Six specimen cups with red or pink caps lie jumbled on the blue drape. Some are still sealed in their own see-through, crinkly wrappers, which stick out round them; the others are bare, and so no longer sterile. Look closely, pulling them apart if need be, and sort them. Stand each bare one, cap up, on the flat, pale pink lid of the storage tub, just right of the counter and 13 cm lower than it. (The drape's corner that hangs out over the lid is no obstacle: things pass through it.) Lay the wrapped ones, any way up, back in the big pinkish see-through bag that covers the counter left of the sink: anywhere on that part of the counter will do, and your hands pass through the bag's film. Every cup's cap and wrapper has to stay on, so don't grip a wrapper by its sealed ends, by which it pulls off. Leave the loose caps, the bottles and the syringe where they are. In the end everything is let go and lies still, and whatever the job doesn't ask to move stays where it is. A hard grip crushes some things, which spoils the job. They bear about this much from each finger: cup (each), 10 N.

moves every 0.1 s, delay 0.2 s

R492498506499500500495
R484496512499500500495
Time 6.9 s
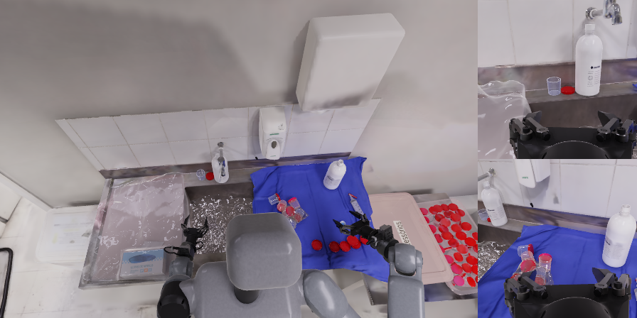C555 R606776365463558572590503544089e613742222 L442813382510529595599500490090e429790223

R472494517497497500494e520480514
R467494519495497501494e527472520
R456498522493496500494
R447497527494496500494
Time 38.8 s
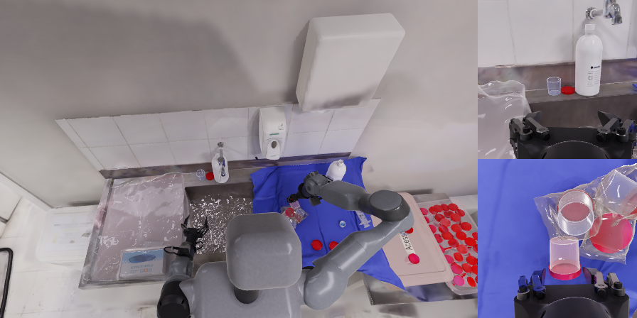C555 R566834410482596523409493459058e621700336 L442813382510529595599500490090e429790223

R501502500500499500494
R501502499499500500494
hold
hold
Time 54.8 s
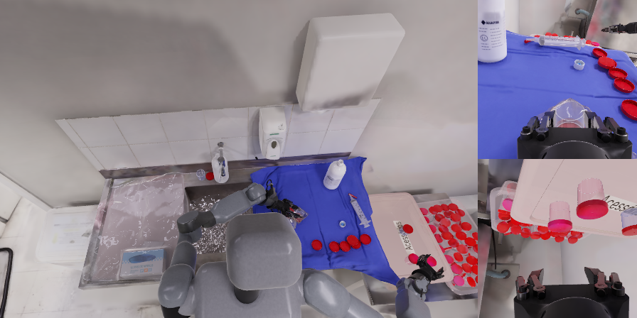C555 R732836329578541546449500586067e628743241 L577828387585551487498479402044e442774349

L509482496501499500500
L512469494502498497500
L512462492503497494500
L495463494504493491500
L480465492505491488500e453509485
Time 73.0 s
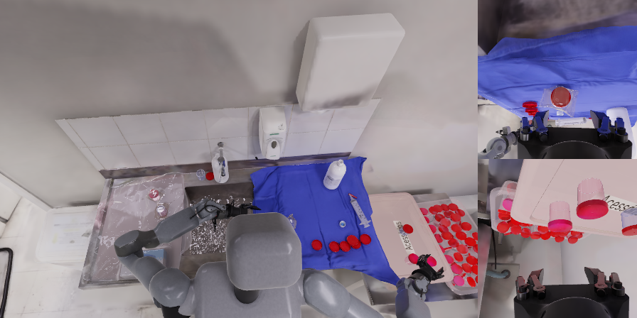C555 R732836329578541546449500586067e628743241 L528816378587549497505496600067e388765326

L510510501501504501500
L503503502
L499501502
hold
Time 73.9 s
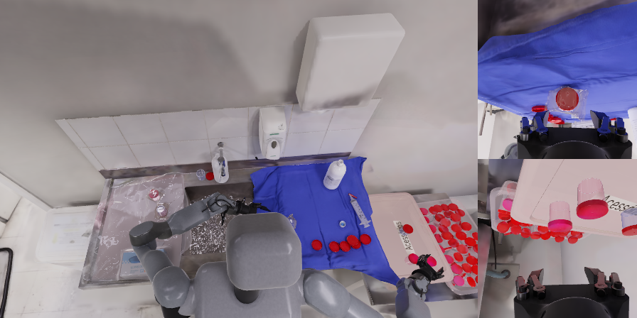C555 R732836329578541546449500586067e628743241 L539821378586550490513497599068e401769336

L535522495494499501495
L531521496498499501495
L524518497499499501494
L521515495499500500494
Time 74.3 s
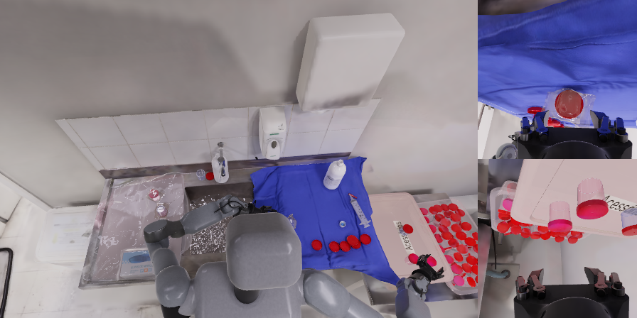C555 R732836329578541546449500586067e628743241 L551828377586550489511503599064e410773339

L515511498500500500494
L511509498500500500494
L505505500500500500494
L502503500500500500494
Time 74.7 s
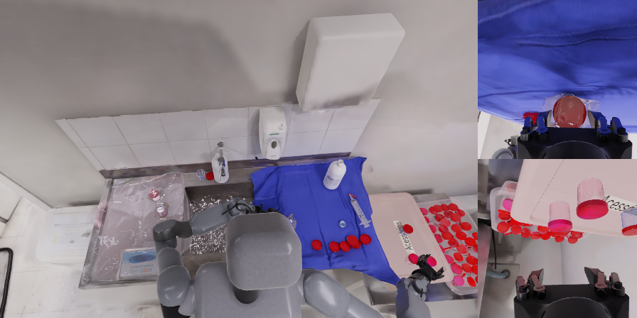C555 R732836329578541546449500586067e628743241 L558832376586549489511503599057e416776340

L500501500500500500494
hold
hold
hold
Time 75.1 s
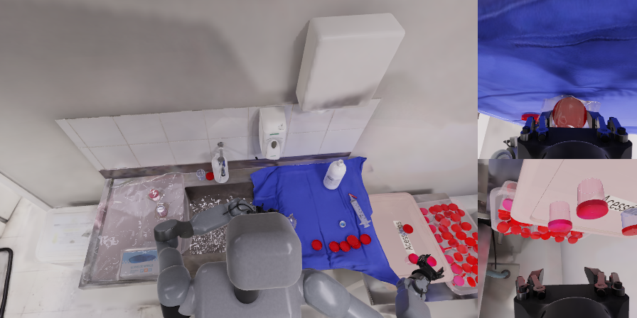C555 R732836329578541546449500586067e628743241 L558833376586550489511503599053e417776340

L496492500500499500507
L492483501
L486473503500495500500
L483467506501492499500
L473468506502486498500
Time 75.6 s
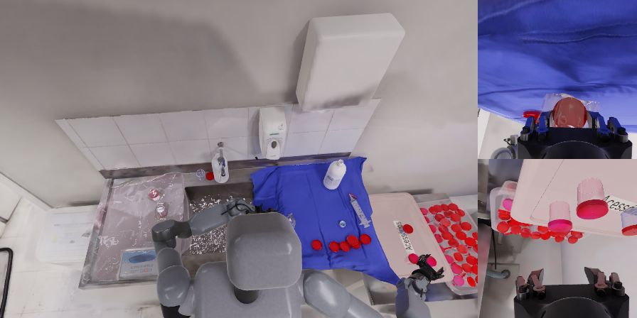C555 R732836329578541546449500586067e628743241 L554827377586550493506503600053e410775337

L465471509502481498500
L450478508501479497500
L443480511502478496500
L435488513501478497500
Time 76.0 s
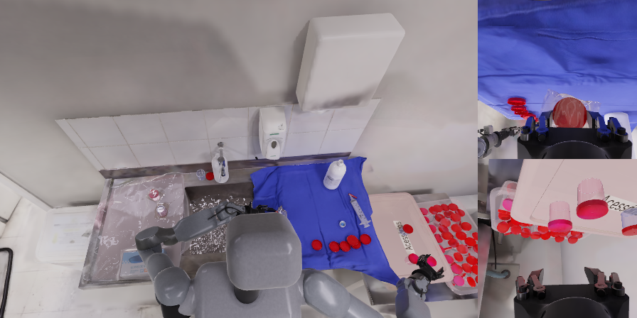C555 R732836329578541546449500586067e628743241 L540817382586548516481501598053e396773327

L435489513501480497500
L433492515501481498500
L432494515501481498500
L432495515500482498500
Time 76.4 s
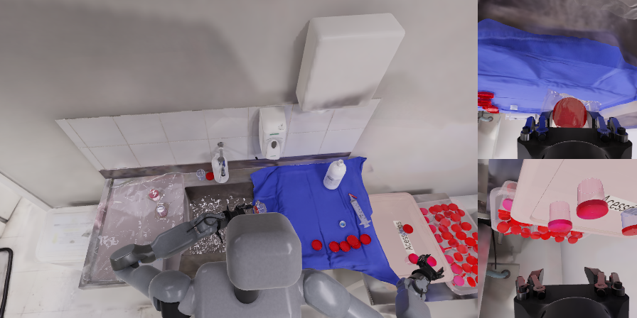C555 R732836329578541546449500586067e628743241 L512814389579545543452500588053e379768308

L432497514500482499500
L431496515500482500500
L431497513499483499500
L430497513499483499500e485473469
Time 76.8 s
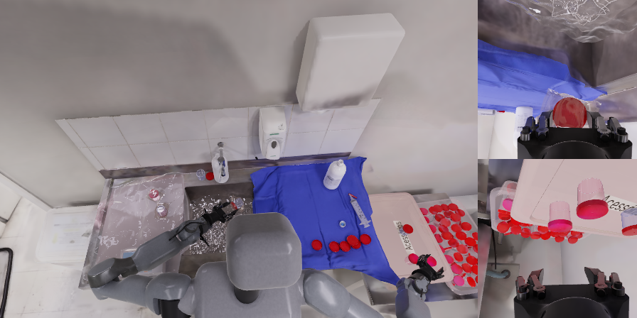C555 R732836329578541546449500586067e628743241 L483813395565543563430501572053e369758292

L430499513499483500500e488474472
L431498512499484500500
L430498512498484500500
L427500513498483501500
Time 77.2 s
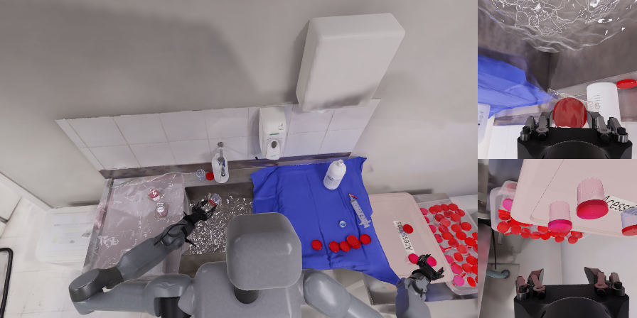C555 R732836329578541546449500586067e628743241 L451812400547543577414503551053e363745280

L427500513498483501500
L428501512498483501500
L427500513499483501500
L427501512499484501500
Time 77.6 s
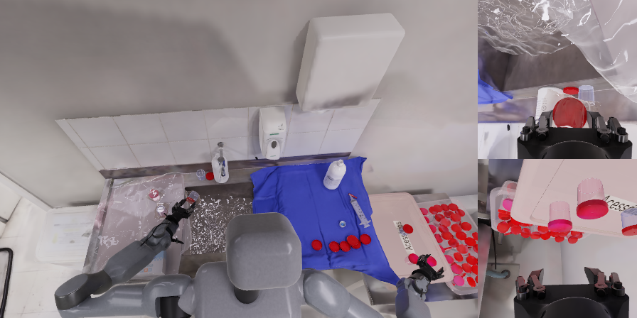C555 R732836329578541546449500586067e628743241 L425812404529546584405504531053e361736276

L425502513498483501500
L425503513498482501500
L427503514499482501500
L428504514500482502500
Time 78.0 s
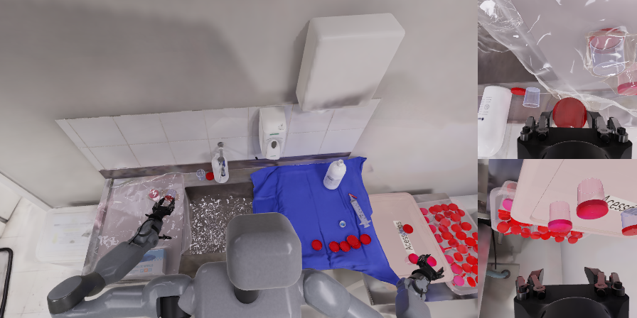C555 R732836329578541546449500586067e628743241 L396813408508549587400505507053e361731273

L429505514500482502500
L436507513499482501500
L439508513499482501500
L450511511500482501500
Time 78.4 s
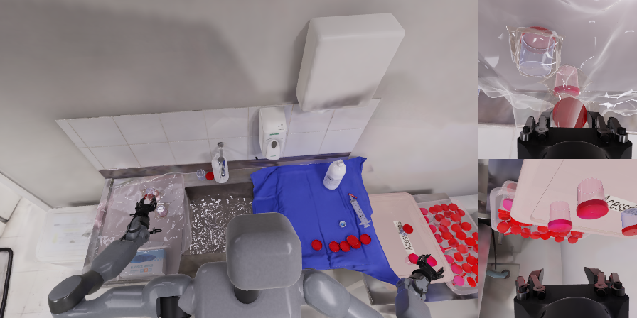C555 R732836329578541546449500586067e628743241 L368816412485550585402503481053e361734275

L456514509500482501500e506533509
L472518507500485501500e508536509
L478522503500486501500
L489524501499491500500
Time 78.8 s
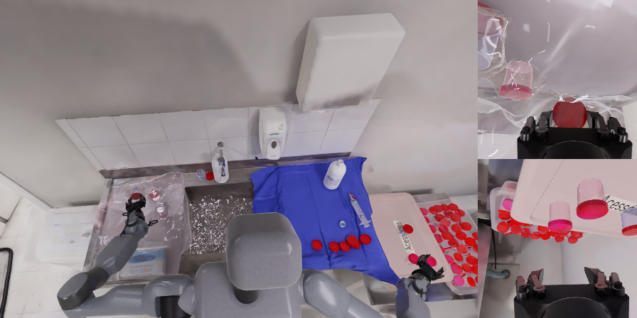C555 R732836329578541546449500586067e628743241 L350823415462549578410501456053e363745279

L494521502500494500500
L495516501501497501500
L499516501
L498509500
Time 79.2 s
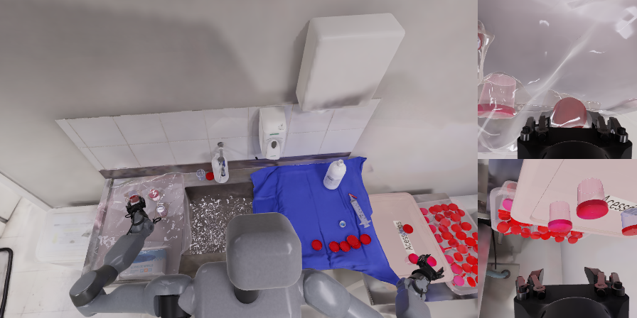C555 R732836329578541546449500586067e628743241 L348831415456549575414500449053e366753282

L499503500
hold
hold
hold
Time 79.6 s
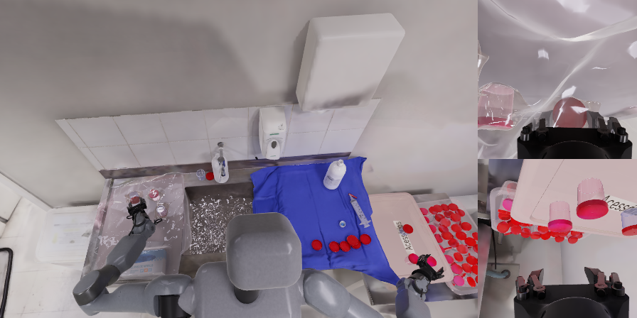C555 R732836329578541546449500586067e628743241 L347833415456549575414500449053e366755282

L500499500500499500516
L500500500500499500516
L501500501500500499512
hold
hold
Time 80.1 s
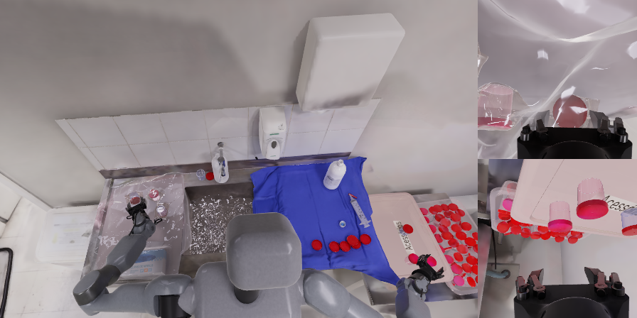C555 R732836329578541546449500586067e628743241 L348833415456549575414501449068e366755282

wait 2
L501492497
L503485494
L506472490
L510467486
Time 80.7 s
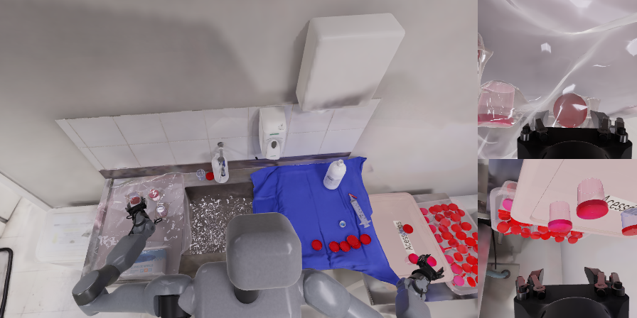C555 R732836329578541546449500586067e628743241 L347830414455549575414501448068e365752281

L512460485
L515459483
L513465486
L511473490
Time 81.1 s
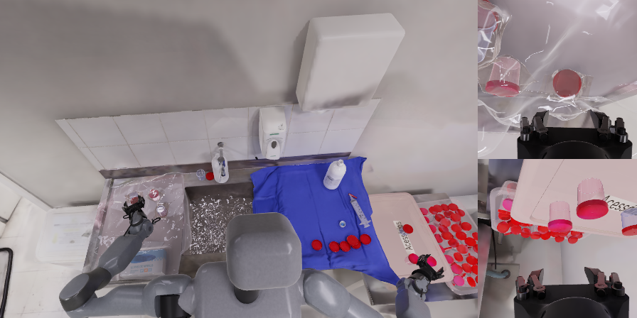C555 R732836329578541546449500586067e628743241 L350815408455550574415501448068e362741277

L507488494
L504497498
L501502499
L501502499
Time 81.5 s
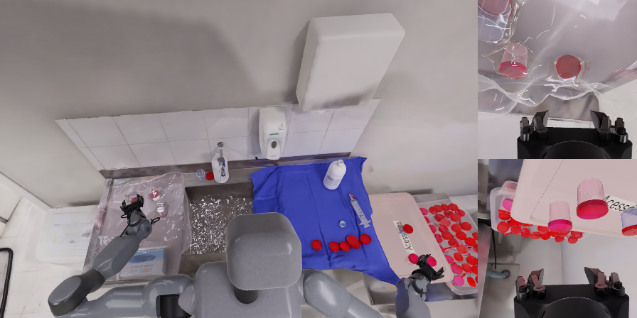C555 R732836329578541546449500586067e628743241 L353807406456549575414501449068e361733274

L501502499
L501502499
hold
hold
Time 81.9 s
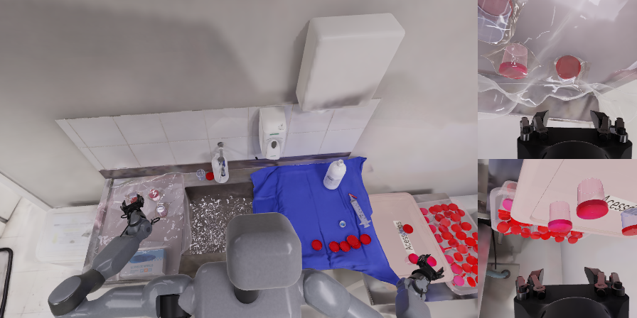C555 R732836329578541546449500586067e628743241 L353808406456549575414501449068e361733274

hold
hold
hold
hold
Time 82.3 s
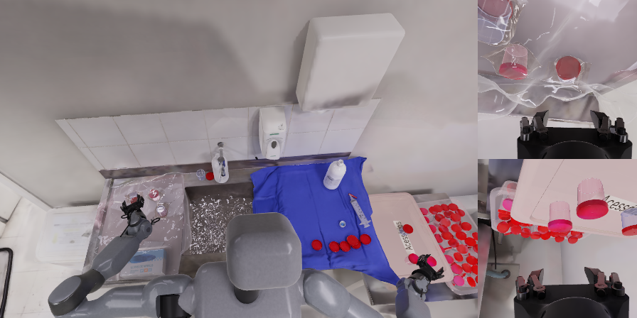C555 R732836329578541546449500586067e628743241 L353808405456549575414501449068e361733274

hold
hold
hold
hold
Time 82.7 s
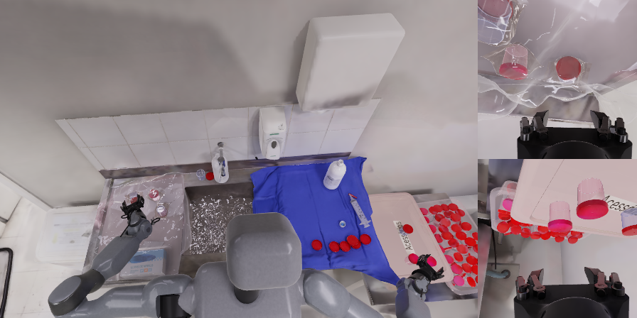C555 R732836329578541546449500586067e628743241 L353808405456550575414501449068e361733274

done
